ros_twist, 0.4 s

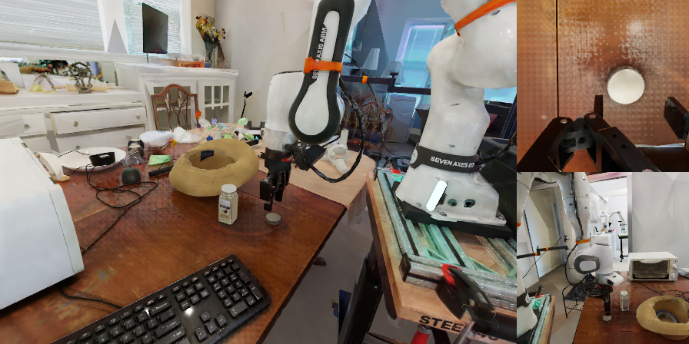R 376 64 57, 0 0 -100, 22 98 0, 61. Camera 264 665 421, 24 -88 -41, -95 -30 8

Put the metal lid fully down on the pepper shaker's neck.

twist: {linear: {x: -0.001, y: -0.001, z: -0.002}, angular: {x: -0.01, y: 0.00, z: 0.00}}
gripper: {position: 0.062}
